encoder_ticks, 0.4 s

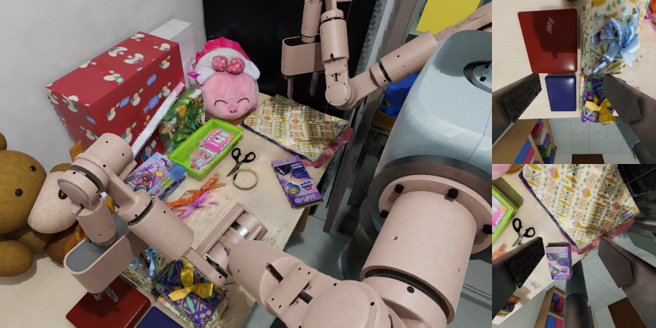R joints -46 114 117 -111 -54 134 -8, 424 -323 229, -1 0 -100, -64 -77 1, 71. L joints -130 -107 85 -103 27 137 14, 441 421 169, 4 3 -100, 0 -100 -3, 82. Camera 66 505 860, 38 -55 -74, -82 -57 0
1530,3347,3384,787,1434,3573,1953,71,574,830,3020,879,2357,3609,2202,82

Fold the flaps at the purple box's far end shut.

1366,3351,3241,813,1621,3512,2176,61,574,830,3020,879,2357,3609,2202,81
